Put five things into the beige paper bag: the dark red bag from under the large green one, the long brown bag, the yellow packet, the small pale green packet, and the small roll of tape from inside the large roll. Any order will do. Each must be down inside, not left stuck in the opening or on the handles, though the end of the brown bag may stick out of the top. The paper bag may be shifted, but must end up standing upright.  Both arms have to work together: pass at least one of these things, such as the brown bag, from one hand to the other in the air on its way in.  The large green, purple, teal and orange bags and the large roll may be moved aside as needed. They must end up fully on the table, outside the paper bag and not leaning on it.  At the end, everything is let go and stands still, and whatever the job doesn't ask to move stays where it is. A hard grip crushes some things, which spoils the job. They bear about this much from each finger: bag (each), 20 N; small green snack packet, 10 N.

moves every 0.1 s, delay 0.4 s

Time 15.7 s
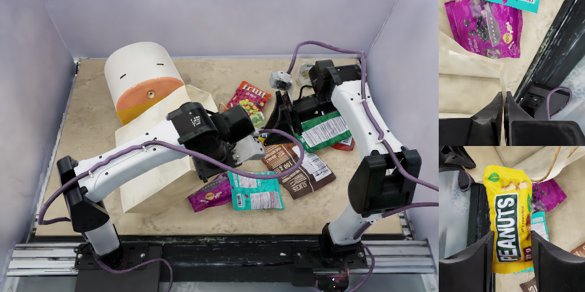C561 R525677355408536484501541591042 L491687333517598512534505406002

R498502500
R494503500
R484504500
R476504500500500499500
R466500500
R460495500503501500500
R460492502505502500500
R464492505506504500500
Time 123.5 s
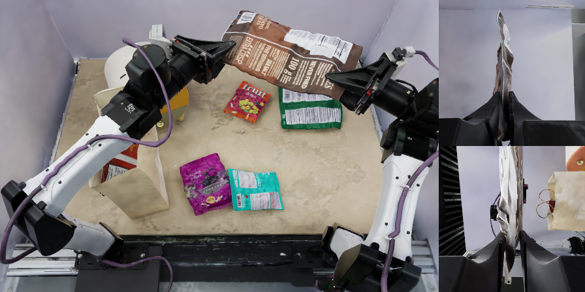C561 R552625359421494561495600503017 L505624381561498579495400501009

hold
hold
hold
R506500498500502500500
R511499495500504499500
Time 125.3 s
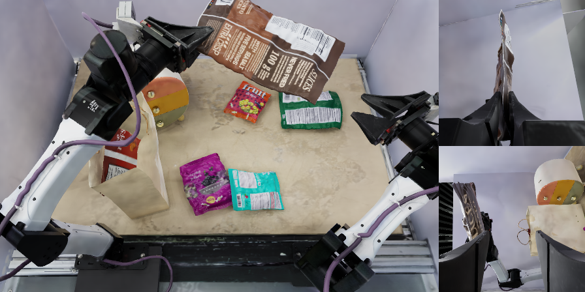C561 R575642355445501584500600499057 L493610376561492579506401486009

R500518501498501494500 L460498454514499530500
R499511500499500497500 L464502452513497530500
R499508500 L467506451513496530500
R499507500 L470515456511493531500
R498506500 L472522463508490531500
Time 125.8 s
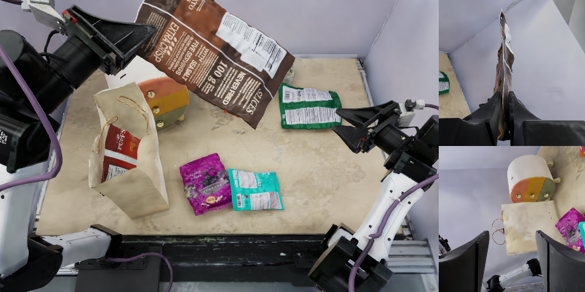C561 R569661359443514581513599492057 L470591357562485577531414458009

R499505500 L474530473505487532500
R499503500 L474535479503484532500
R500502500 L475541486499481533500
L475544488497479533500
L479543484496481532500
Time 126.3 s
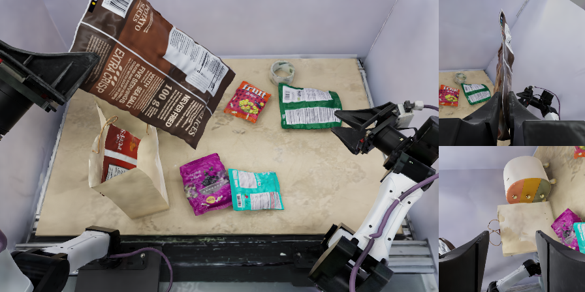C561 R569663359443516581515598492057 L452581332557480580562446443009

L483544483495484531500
L486543487492486527500
L487539489492486524500
L490532495492490518500
L492528503490494513500
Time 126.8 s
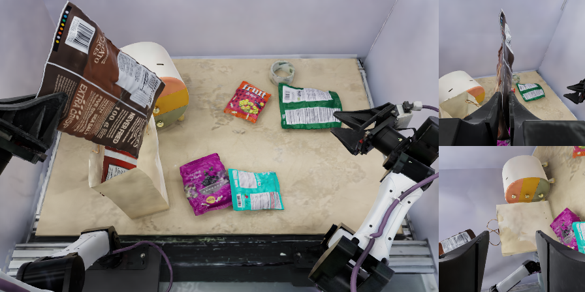C561 R569664359443516581516598491057 L443586321538485591589478460009

L494524509489497507500
L495519511490499504500
L494517516490499501500
L494516519490500500500
L495513518491500499500
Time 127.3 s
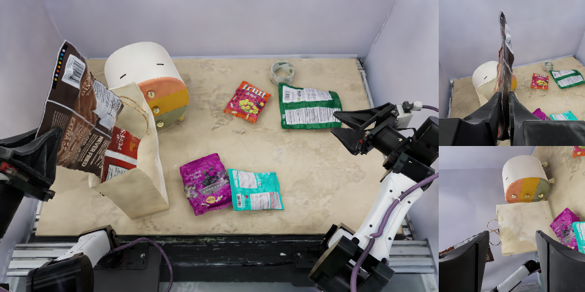C561 R569664359443516581515598491057 L440593311525492597597504475009

L495510515493500500500
L497505511496500500500
L498504508497500500500
L498504507497500500500
L499502504
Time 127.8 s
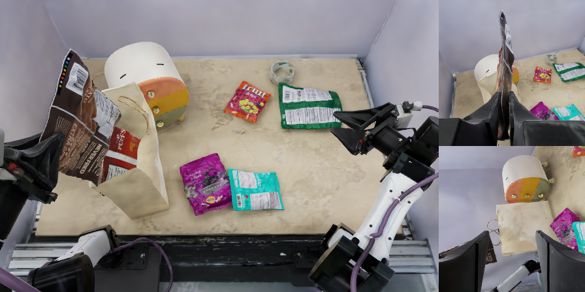C561 R569664359443516581515598491057 L439597312524497597597506477009

hold
hold
hold
L501500498
L501500498
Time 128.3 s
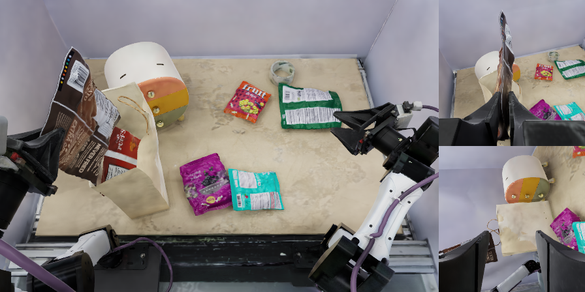C561 R569664359443516581515598491057 L438598314523500597597506477009

hold
hold
hold
hold
hold
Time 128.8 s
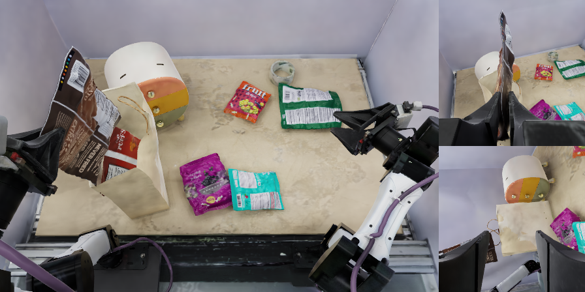C561 R569664359443516581515598491057 L438598314523500597597506477009

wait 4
L500499500
L501499501500501500500
L500498509500503500500
L500498517500505499500
L497500524500505500500
L496498526502504501500
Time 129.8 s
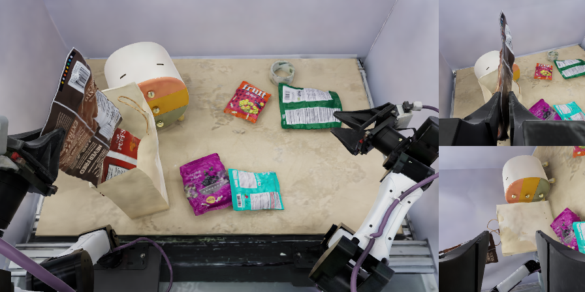C561 R569664359443516581515598491057 L438598314524500597597506476009

L498499518506504502500
L500502511508504503500
L502512504509504503500
L502516500511503503500
L502523500511502502500
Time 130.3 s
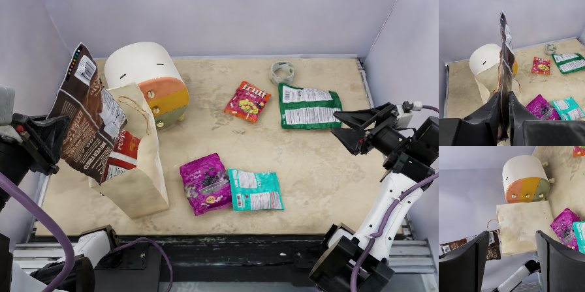C561 R569664359443516581515598491057 L436603324526508596597501474009

L501526501512501501500
L501527503512501500500
L501526505512501500500
L501511503511501500500
L501512504510502500500
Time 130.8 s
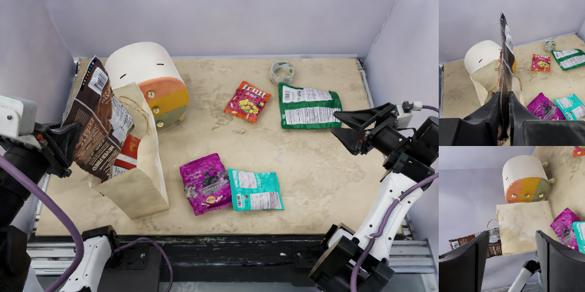C561 R569664359443516581515598491057 L437613326530508595595502470009

L501516506509502500500
L501516505507501500500
L499520505506500500500
L499520507507500500500
L500517505507501500500
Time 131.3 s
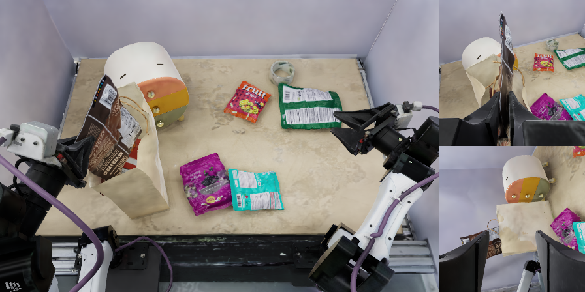C561 R569664359443516581515598491057 L437629329531502595595503469009

L499521506505500500500
L499521508506500500500
L499516507506500500500
L498521507505500500500
L498517507505500501500
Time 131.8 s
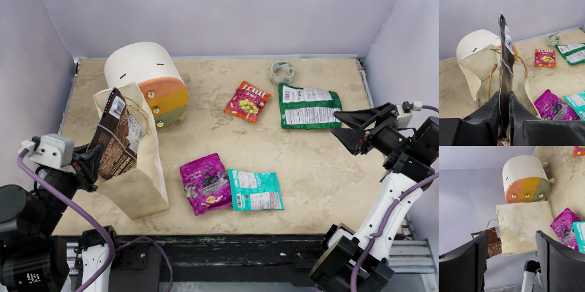C561 R569664359443516581515598491057 L436642332532502595595503468009

L497518507505499501500
L496517507504498501500
L496512507504498501500
L496512507503498501500
L497510506503499501500
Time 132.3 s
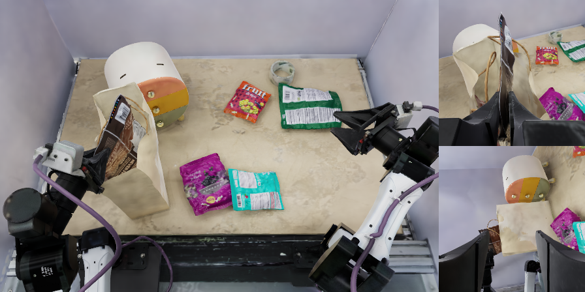C561 R569664359443516581515598491057 L436652335533501595594503467009

L497508505503499501500
L497508504503499501500
L497508504
L498509504
L499510504500500501500
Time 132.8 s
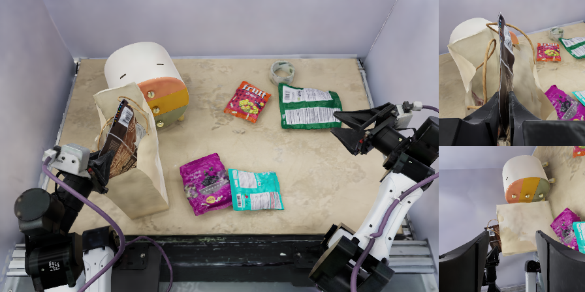C561 R569664359443516581515598491057 L436658337533501594594503467009

L499511504
L498511504
L498511503
L499510502
L499510502
